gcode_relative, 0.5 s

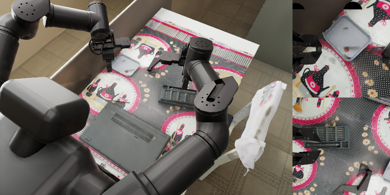R 614 -123 101, 9 3 -100, 93 35 10, 25. L 516 271 54, 2 13 -99, -72 -69 -11, 14. Camera 9 -286 933, 45 28 -85, 54 -84 0

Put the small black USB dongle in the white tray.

T1 G91 G1 X0.0 Y0.0 Z0.0 A0.0 B0.0 C0.0 S25.3
T2 G91 G1 X65.2 Y-1.6 Z-4.9 A0.4 B-5.1 C-0.3 S0.0
